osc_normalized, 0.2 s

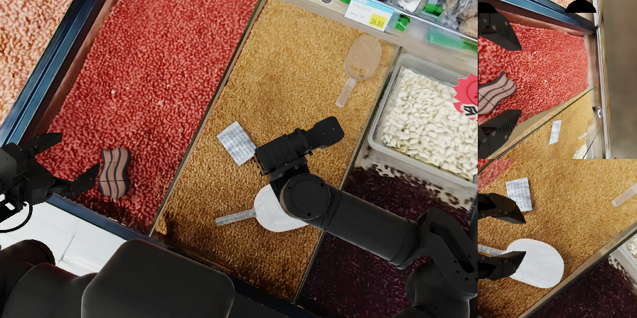R 378 -83 101, 9 1 -100, -67 -74 -6, 57. L 272 345 130, 79 -22 -57, -28 -96 -2, 108. Camera 134 -78 1083, 24 9 -97, 36 -93 0

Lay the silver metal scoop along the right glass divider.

[-0.168, 0.064, -0.023, 0.036, 0.066, -0.095, -0.07, 0.000, 0.000, 0.000, 0.000, 0.000, 0.000, -1.00]
